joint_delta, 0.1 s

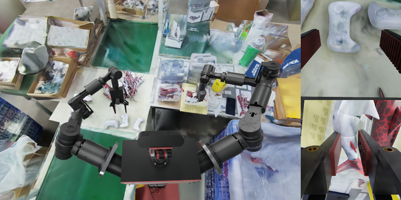R joints -21 36 16 -97 74 79 -33, 467 -356 93, 13 -14 -98, 98 16 11, 22. L joints 30 71 -50 -66 -81 110 120, 372 272 94, -47 -3 -88, -4 100 -1, 77. Camera -179 30 1318, 47 0 -88, -3 -100 -2

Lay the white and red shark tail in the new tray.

R494510497508492498506494 L500500500500500500500501
